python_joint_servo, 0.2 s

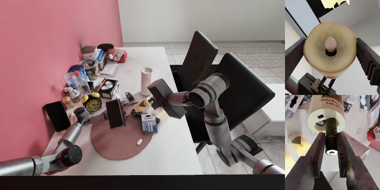R joints 146 -98 -117 -99 15 106 -97, 561 -53 226, 65 30 -70, 44 61 66, 13. L joints -120 -107 68 -45 -74 83 -41, 594 26 120, 22 -97 14, 85 26 47, 52. Torso joints 653. Base. Camera 143 -2 674, 71 0 -71, 0 -100 -1
right.servo_j([2.543, -1.711, -2.040, -1.730, 0.260, 1.842, -1.684])
right.gripper.move(0.013)
left.servo_j([-2.096, -1.866, 1.185, -0.781, -1.296, 1.452, -0.723])
left.gripper.move(0.052)
torso.move(0.653)
base.move(0.000, 0.000, 0.000)

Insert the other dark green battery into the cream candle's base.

right.servo_j([2.527, -1.721, -2.045, -1.709, 0.242, 1.811, -1.687])
right.gripper.move(0.000)
left.gripper.move(0.011)
